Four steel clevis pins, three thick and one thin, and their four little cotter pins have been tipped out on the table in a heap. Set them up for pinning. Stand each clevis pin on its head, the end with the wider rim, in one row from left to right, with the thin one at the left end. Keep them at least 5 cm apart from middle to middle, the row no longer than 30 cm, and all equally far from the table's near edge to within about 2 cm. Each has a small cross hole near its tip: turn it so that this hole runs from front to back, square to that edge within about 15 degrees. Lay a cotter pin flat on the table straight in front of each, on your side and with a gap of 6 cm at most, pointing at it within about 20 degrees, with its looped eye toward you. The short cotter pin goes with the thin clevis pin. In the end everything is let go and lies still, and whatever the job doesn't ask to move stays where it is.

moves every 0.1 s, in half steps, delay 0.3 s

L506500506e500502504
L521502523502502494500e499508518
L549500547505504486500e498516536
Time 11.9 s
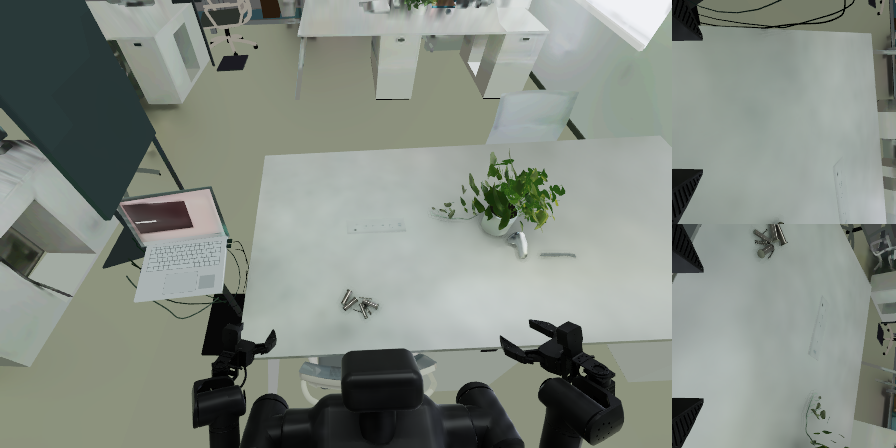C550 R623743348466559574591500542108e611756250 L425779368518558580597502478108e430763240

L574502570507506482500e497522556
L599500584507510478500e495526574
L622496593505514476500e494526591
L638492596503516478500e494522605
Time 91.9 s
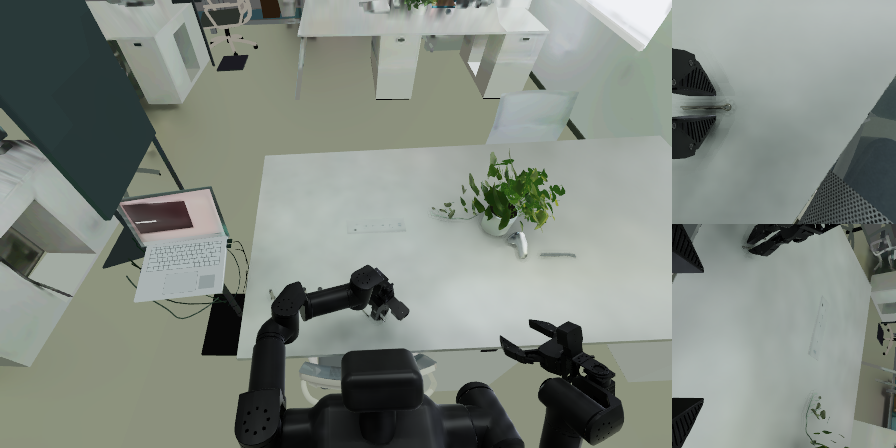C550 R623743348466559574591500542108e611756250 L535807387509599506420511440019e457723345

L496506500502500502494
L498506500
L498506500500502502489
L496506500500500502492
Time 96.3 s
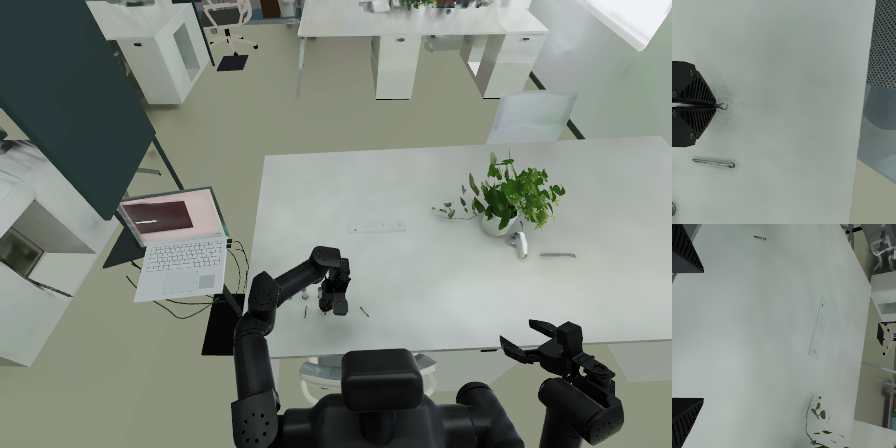C550 R623743348466559574591500542108e611756250 L479801392476597499403476495003e442713346

L498522498
L496516498
L496510498
L498508496
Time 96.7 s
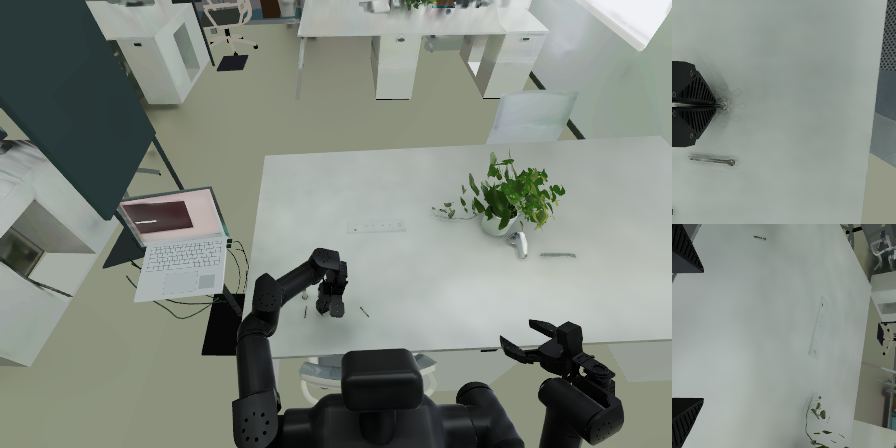C550 R623743348466559574591500542108e611756250 L477807393475597499403475496003e444715346

L498506498500502502514
L498506498500502502506
L498506498498500500507
L496506498
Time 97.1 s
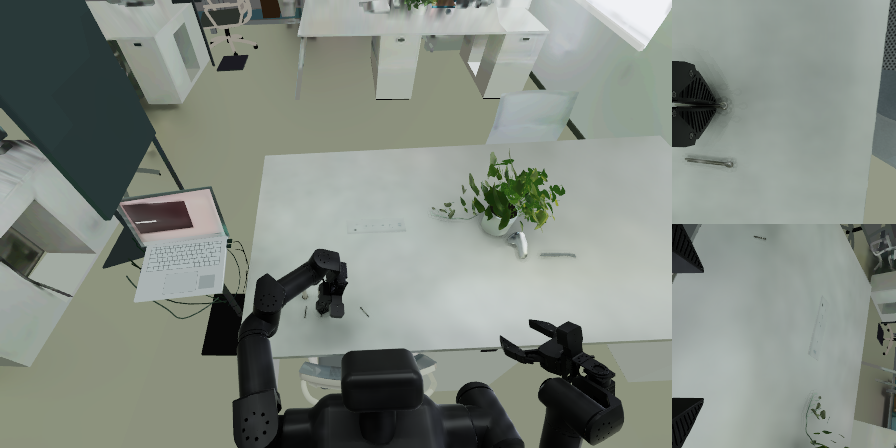C550 R623743348466559574591500542108e611756250 L477808393475597499403475497004e444716346

L498504498
hold
hold
hold
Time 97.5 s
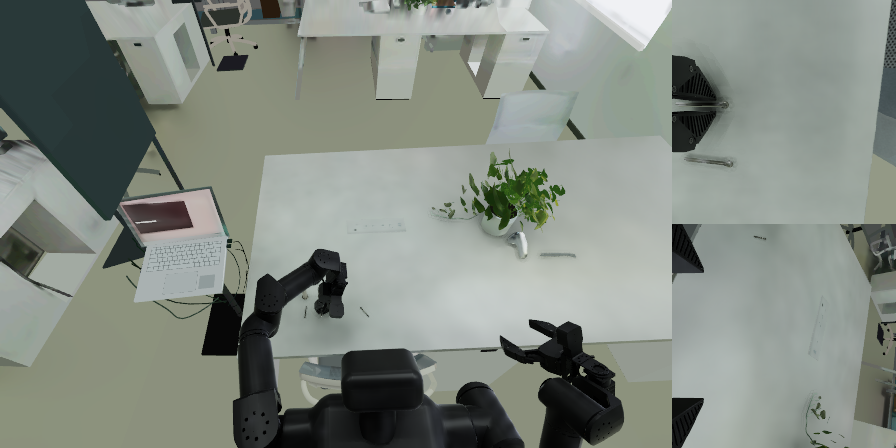C550 R623743348466559574591500542108e611756250 L476808393474597499403474497011e445716346

hold
L500488500
L500476500
L508466502502496498500
L518464503502494494500
L542476501499486486507
L558488502497478480507
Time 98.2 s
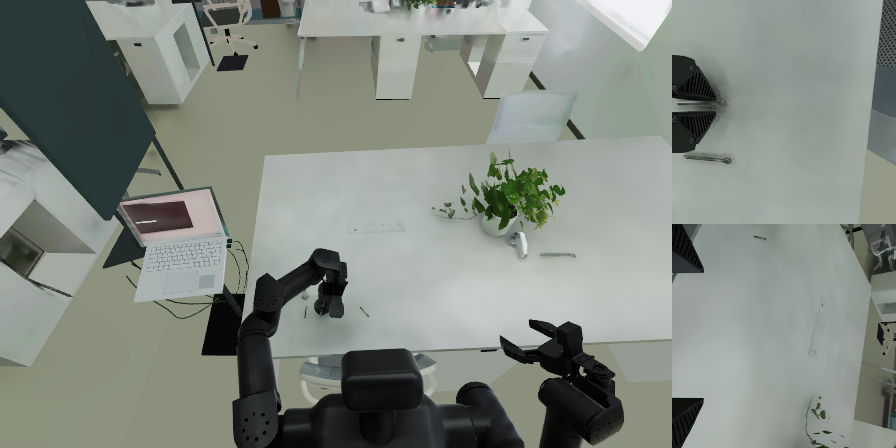C550 R623743348466559574591500542108e611756250 L476806392474597498403474497011e444715346

L586494499492466472508
L608496495490458467505
L620496495486454463506
L622496493482454463505
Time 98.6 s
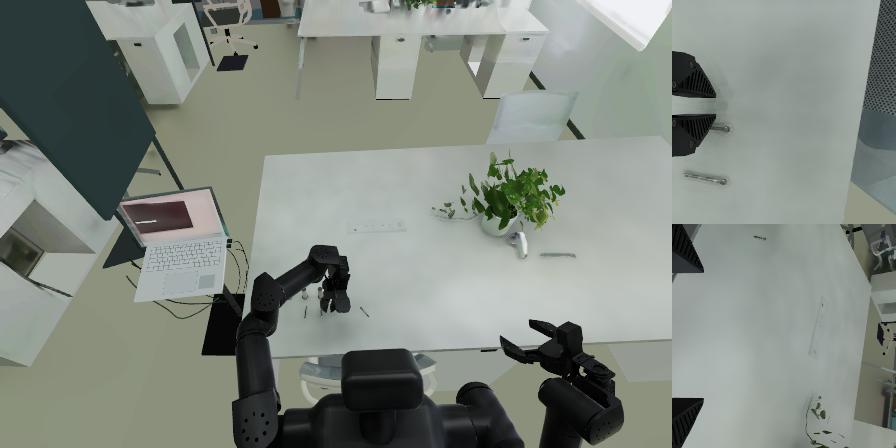C550 R623743348466559574591500542108e611756250 L486802392486599494402485484017e444715346

L604496496482460469506
L586496497482468475500
L556498499487478485506
L536498500493486490505
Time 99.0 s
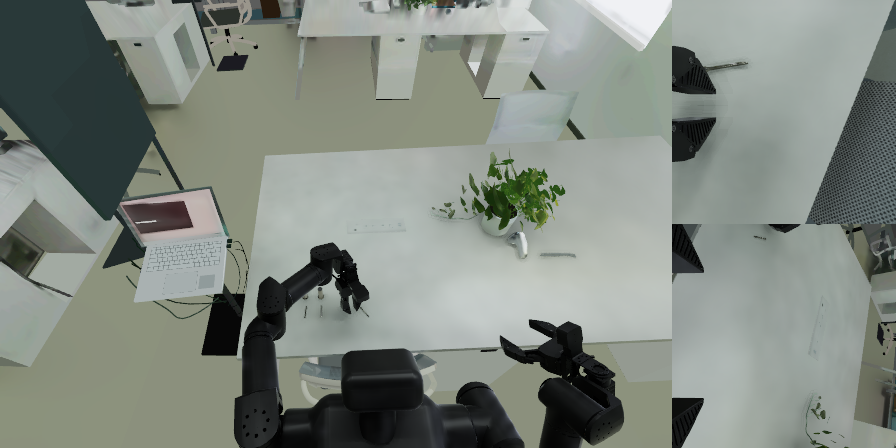C550 R623743348466559574591500542108e611756250 L510801390515597483411506455023e449720346

L516498501498492496500
L506498502
hold
hold
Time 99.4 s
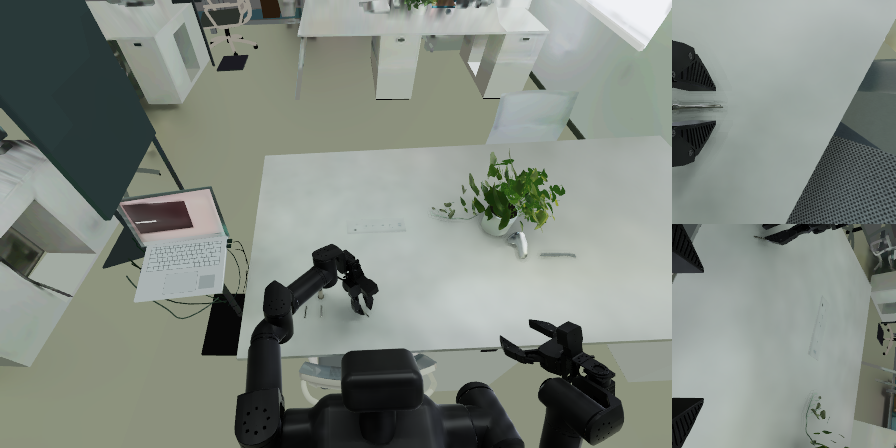C550 R623743348466559574591500542108e611756250 L521801390527594478419510442029e453723345

hold
hold
hold
hold
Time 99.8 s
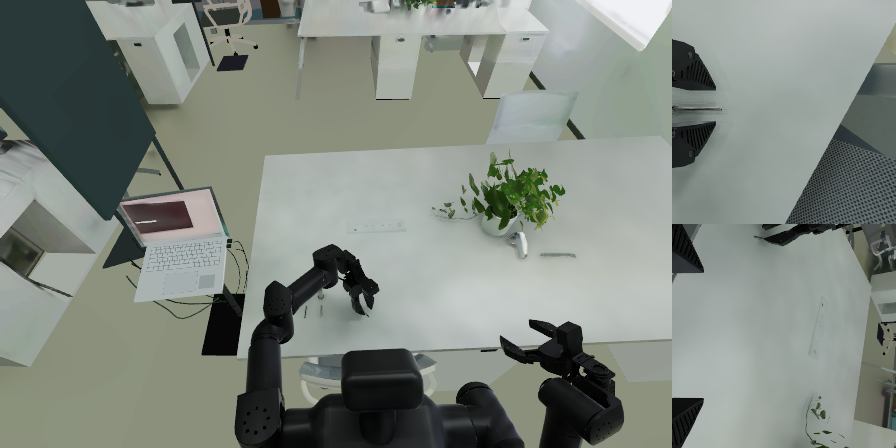C550 R623743348466559574591500542108e611756250 L521801390528594479420510441030e453723345

hold
L498508500500502500488
L498518500500504500488
L498526500500502500491
L496530500
L496526500500500502495
L496520500500500502495
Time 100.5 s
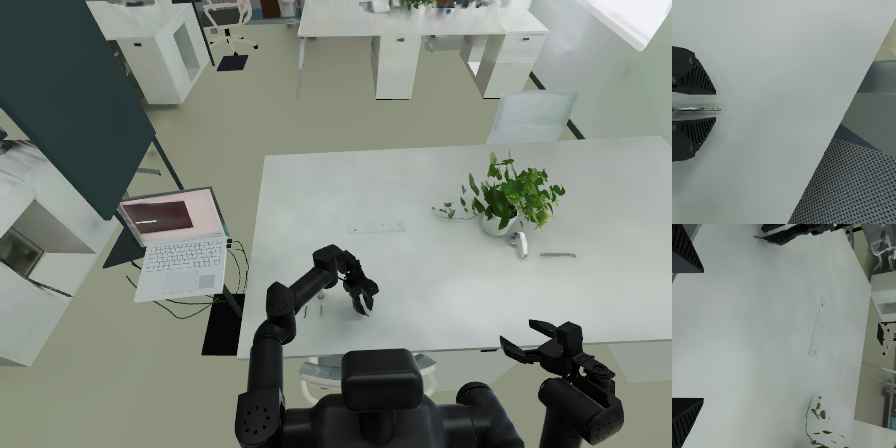C550 R623743348466559574591500542108e611756250 L522802390528593478419511442022e455723345

L498512500500500500493
L496510500500500500495
L498508500500500500494
L498506500
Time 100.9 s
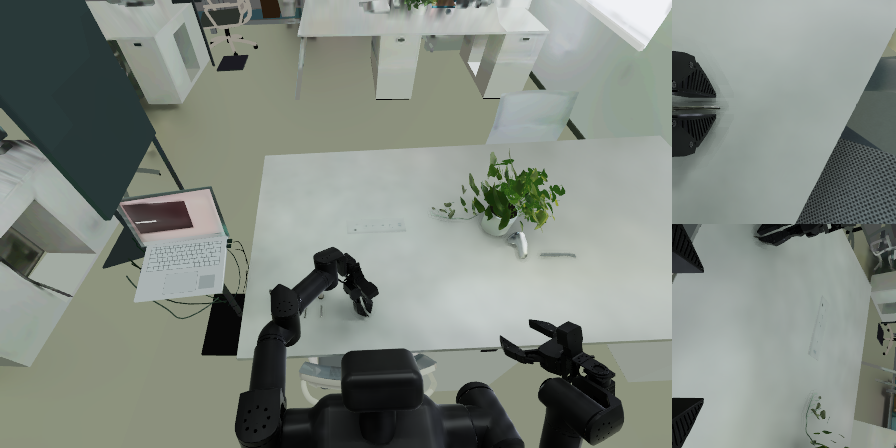C550 R623743348466559574591500542108e611756250 L522807390528593478419511443016e458725344

L498504502500500502489
L498504500500500502492
L498504500
L496502500
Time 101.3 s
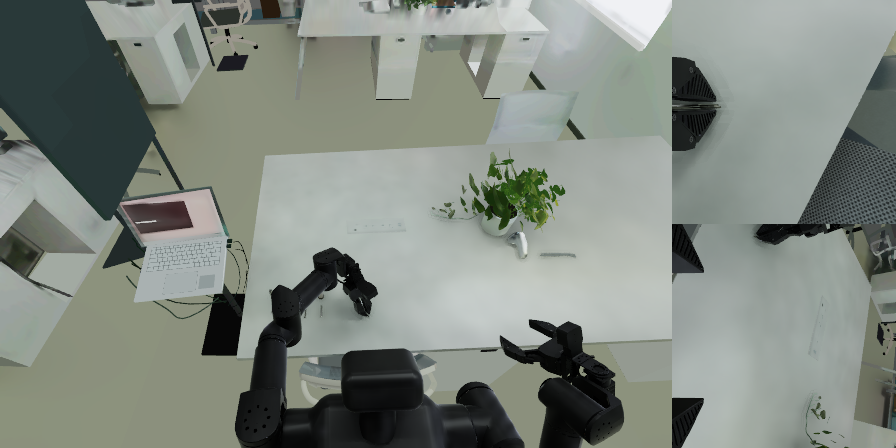C550 R623743348466559574591500542108e611756250 L521808390528593477419511442006e458726344

L496502500
L496502500
L496498500
L496492500
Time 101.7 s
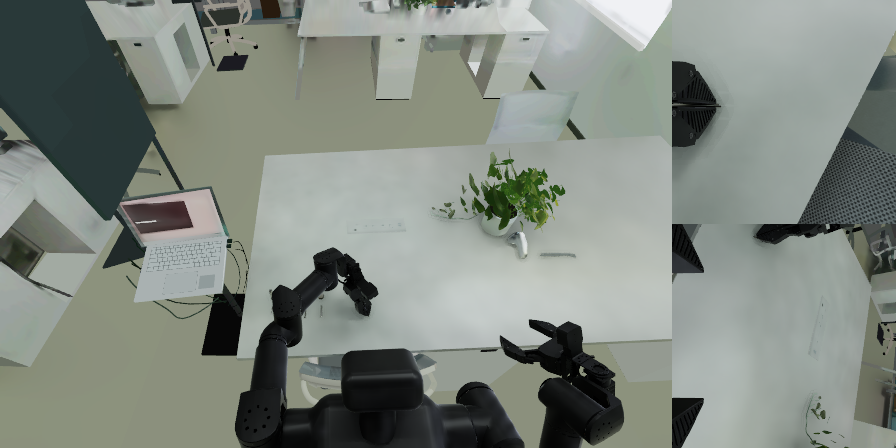C550 R623743348466559574591500542108e611756250 L522808390528593477419511443003e459726344

L498478500
L502466502
L508460502
L508460502
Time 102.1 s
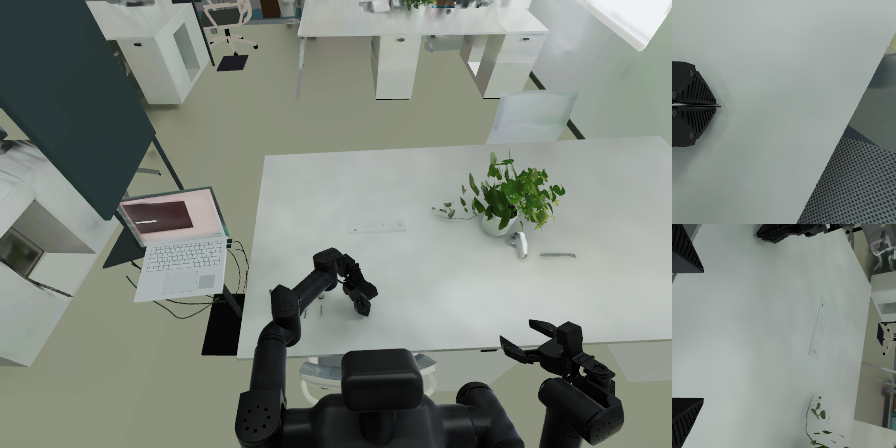C550 R623743348466559574591500542108e611756250 L521808390527593477419510442003e458726344

L508468502
L506476504
L506486502
L506490502
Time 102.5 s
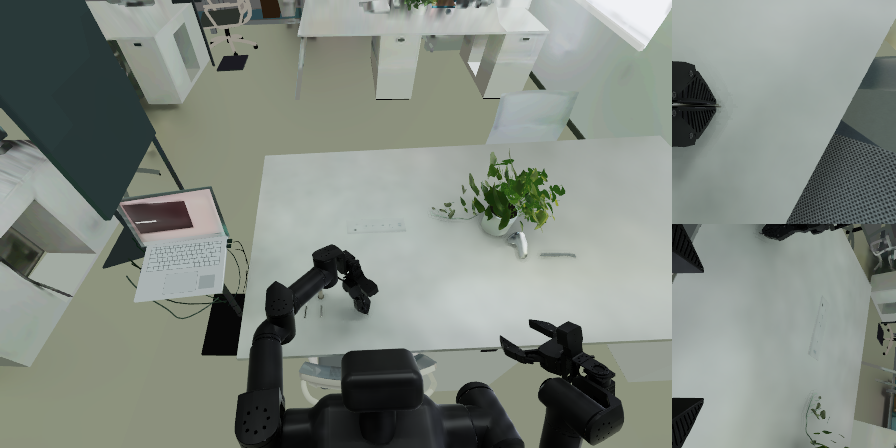C550 R623743348466559574591500542108e611756250 L520802390527594477419509443003e454723345

L506490502
L506490502
L506490502
L504494500
hold
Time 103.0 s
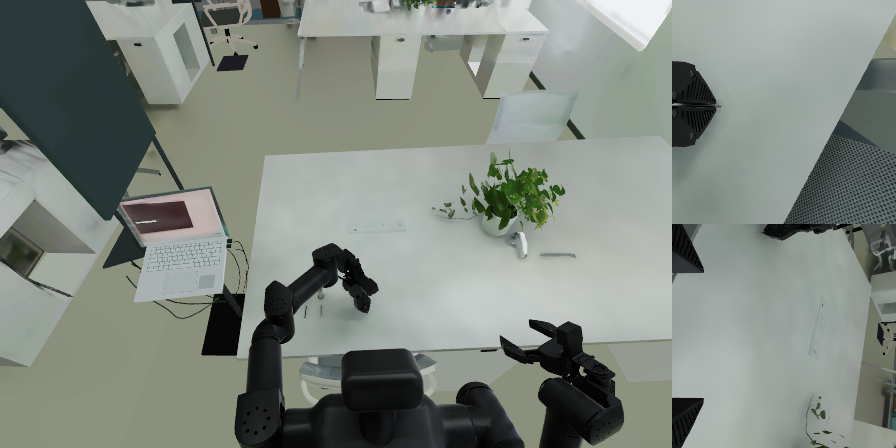C550 R623743348466559574591500542108e611756250 L521800390527594477419509443003e453722345

hold
hold
hold
hold
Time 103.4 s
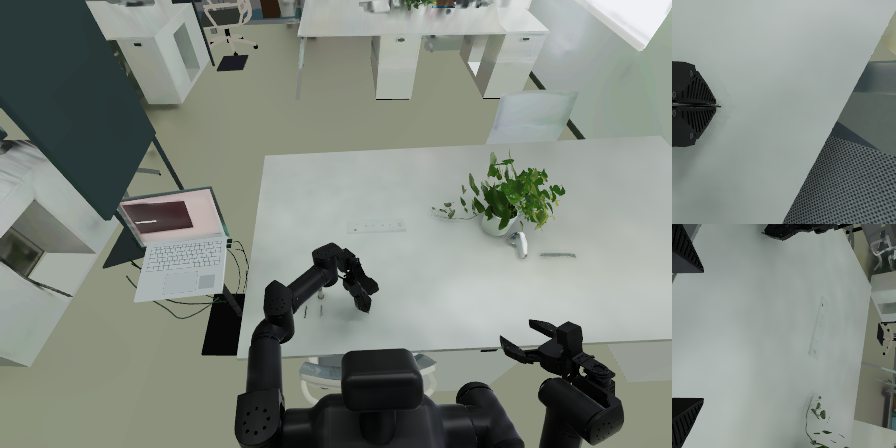C550 R623743348466559574591500542108e611756250 L521799390528593477419510443003e453722345

L496500500500496500498
L492500500500492502498
L482500501500484504498
L476500499498476504498
L462500498498466506498
L456500499498458508498
L450498497496454508498
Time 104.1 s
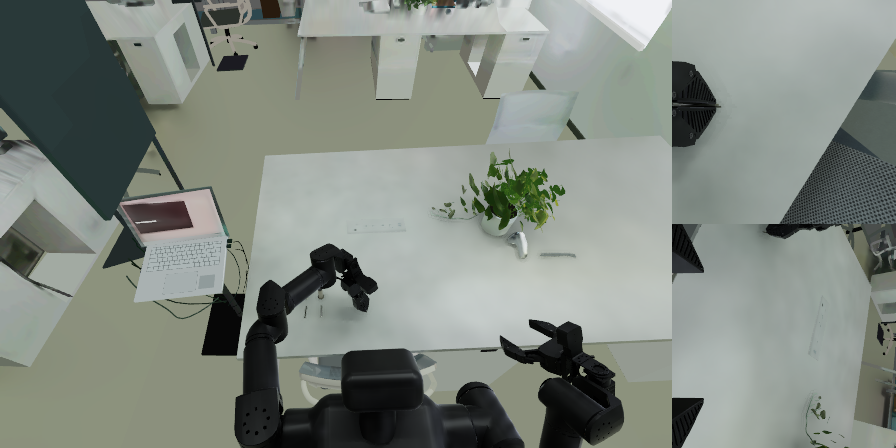C550 R623743348466559574591500542108e611756250 L518799391528594480425508435003e447722345

L448498495496452506498
L446498497498448506498
L444500495496446506498
L442502496496444504498
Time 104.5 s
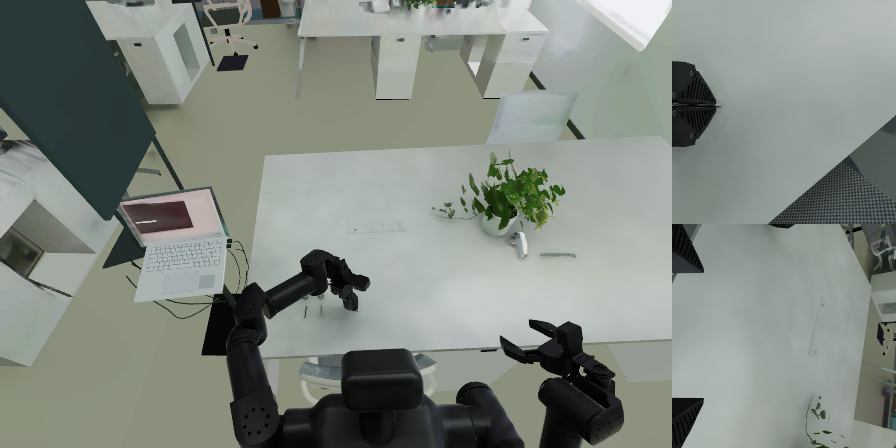C550 R623743348466559574591500542108e611756250 L509800391528595486446503416003e434721342

L438502498496442502498
L436502496496438500498
L432500498498436500498
L430500498496434498498
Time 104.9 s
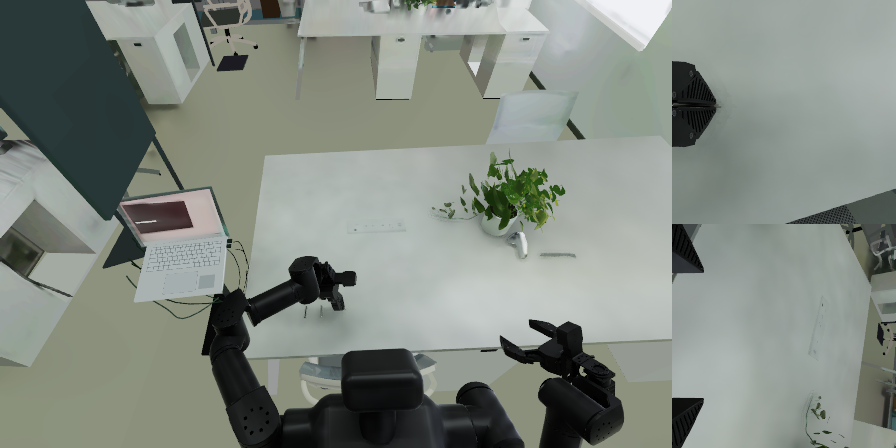C550 R623743348466559574591500542108e611756250 L495799392527596497490500401003e420721336

L432500498496432494498
L436502500498438494498
L442502500498444492498e486544461
L462500498498460492498e490530471
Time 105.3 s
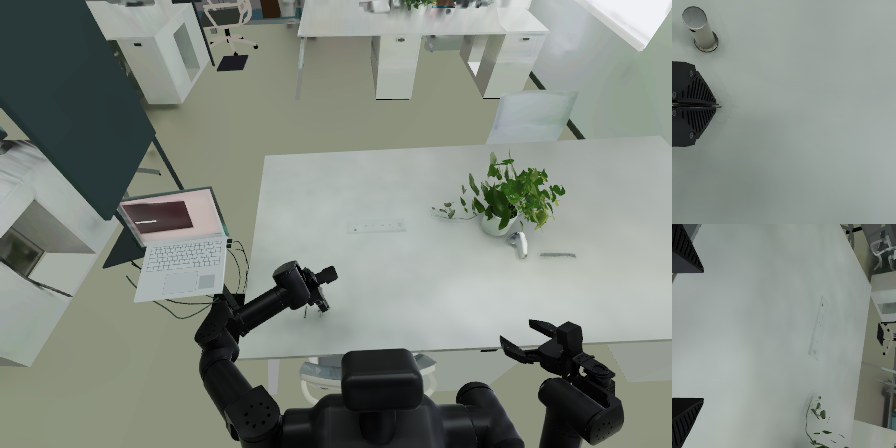C550 R623743348466559574591500542108e611756250 L482799392526596507532498405003e413725330

L468498504500472496498
L476502501498476496498
L468504502498472494498
L460502504500468494498
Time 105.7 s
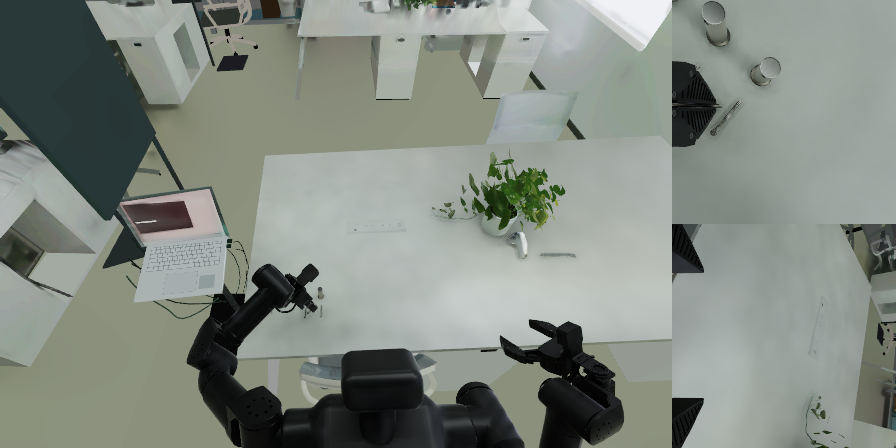C550 R623743348466559574591500542108e611756250 L470799393525595516566495425003e409734322

L460504502498468494498
L458504503498466494498
L456504501498462492498
L448506501497456490498
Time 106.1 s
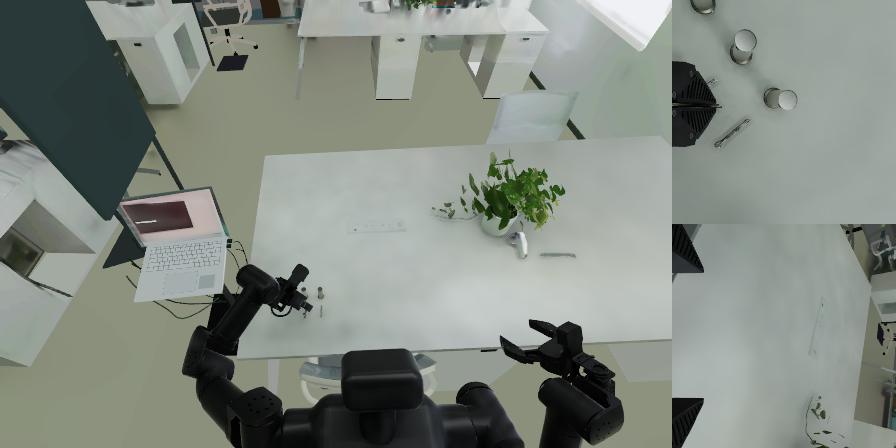C550 R623743348466559574591500542108e611756250 L464799393526594521580491441003e407736318

L446508501497452488498e457494445
L438510500497446484498e440478432
L424518495495442488498
L449530491497456488498
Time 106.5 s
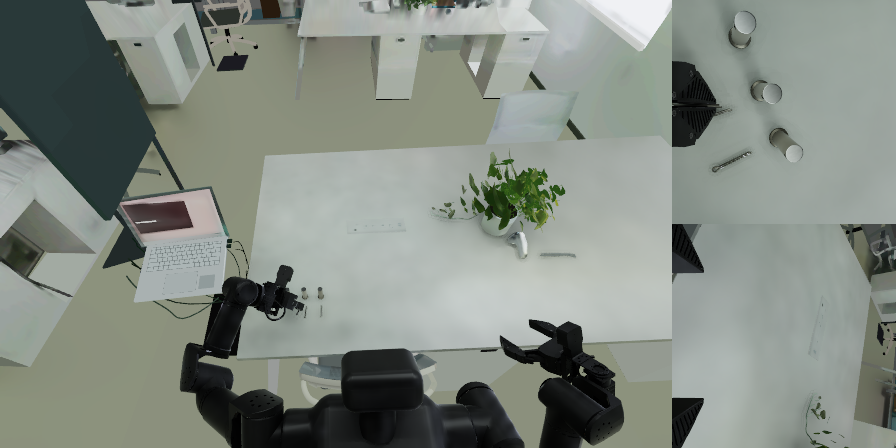C550 R623743348466559574591500542108e611756250 L455798394525593527593485466003e404741311

L466538494498472492498
L484536495498488496498
L494532496
L498522498
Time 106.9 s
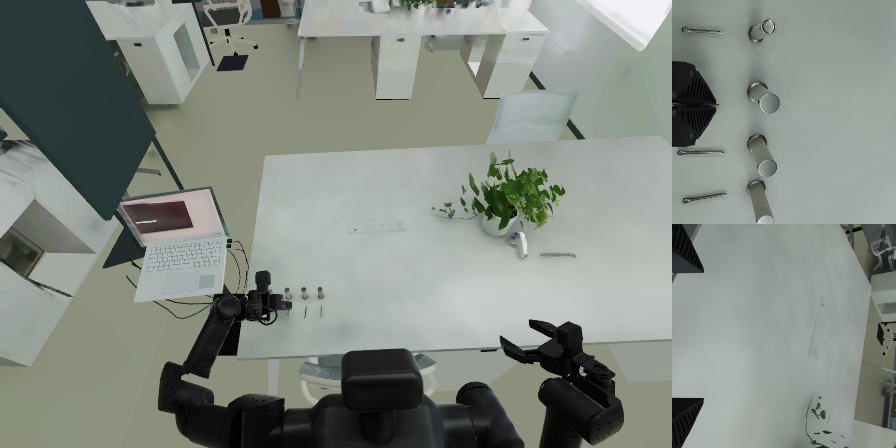C550 R623743348466559574591500542108e611756250 L444801394523591535597475499003e396739299

L500516498
L500510498
L502508498
L502508498500500500514
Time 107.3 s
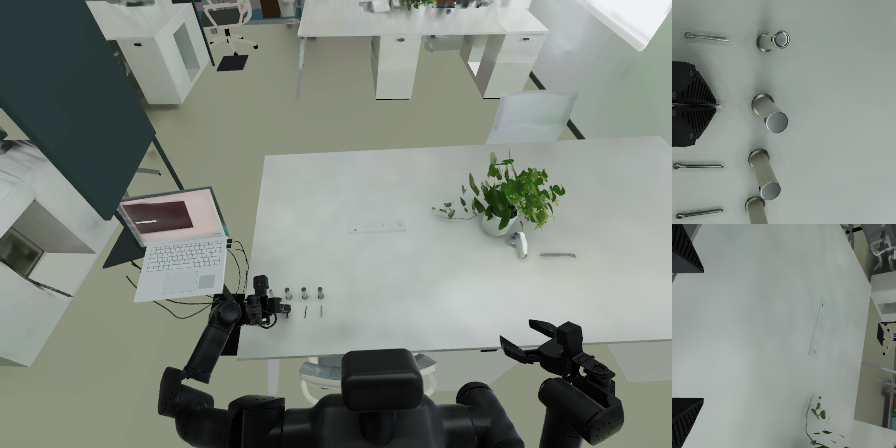C550 R623743348466559574591500542108e611756250 L442806394523591535597474503003e396740297

L500508498500500500507
L500506498498500500508
L500504498
hold
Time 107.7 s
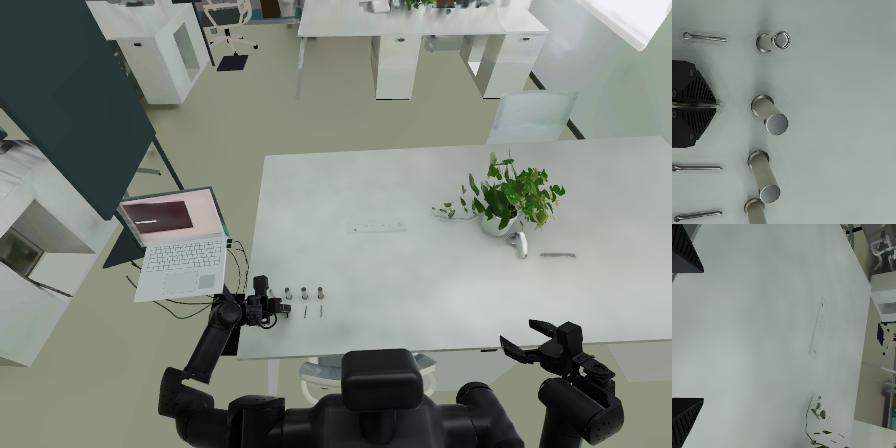C550 R623743348466559574591500542108e611756250 L442807394523591535597474503007e396741297

hold
hold
hold
hold
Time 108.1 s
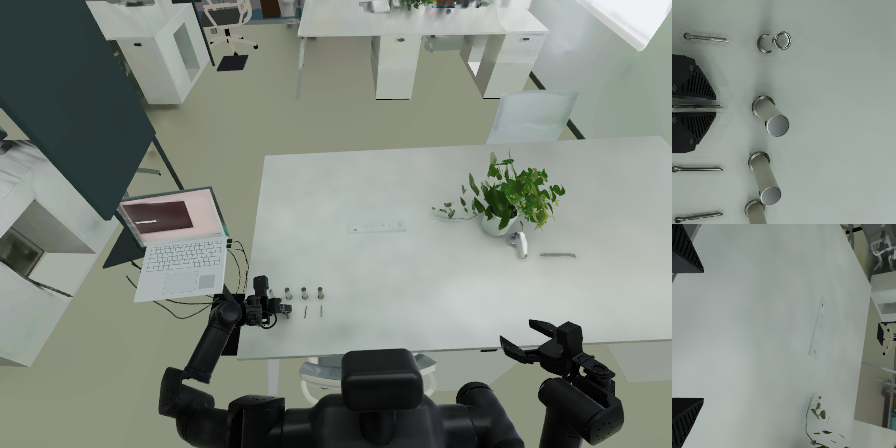C550 R623743348466559574591500542108e611756250 L442807394523591535597474503012e396741297

hold
L500488500
L500476500
L490460501508512507508
L480452501517522513508
L472456502523532521514
L470470496524538527511
L469474492524540529515
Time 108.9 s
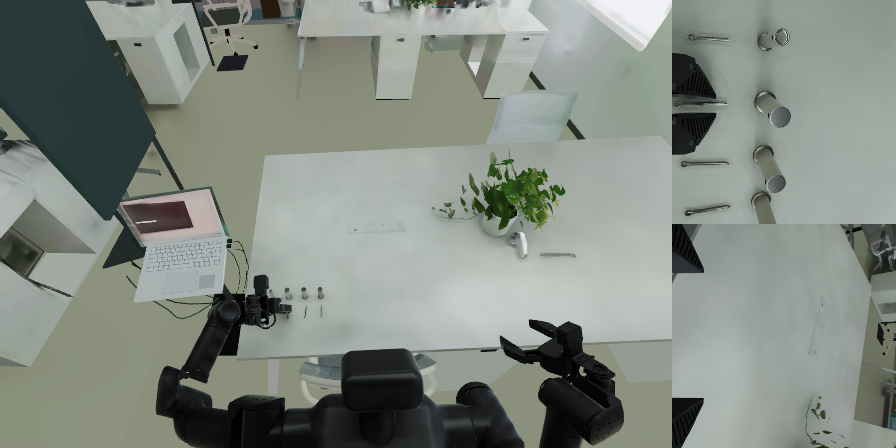C550 R623743348466559574591500542108e611756250 L442803393523590536597477497015e394738296

L469474492524542531511
L469472490524544535515
L471476486524546537511
L469478484523546541515
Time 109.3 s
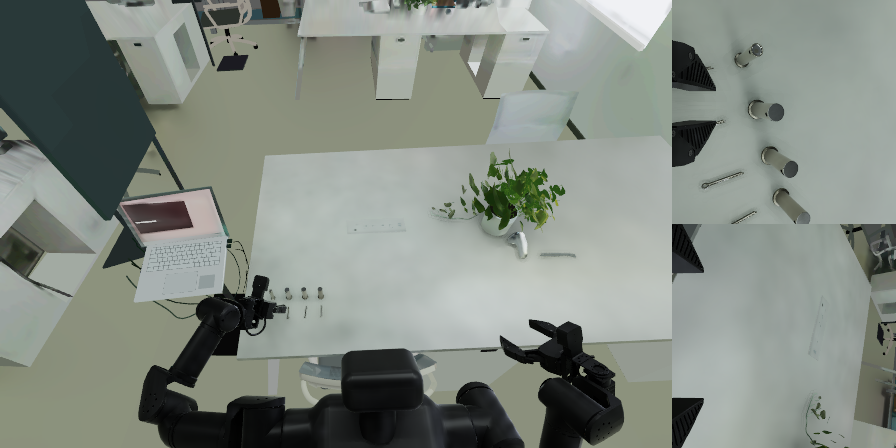C550 R623743348466559574591500542108e611756250 L435796393517587546595499468031e389730291

L467480480523546545511
L469476482521548547515
L467480480519548549511
L465478482519544551507
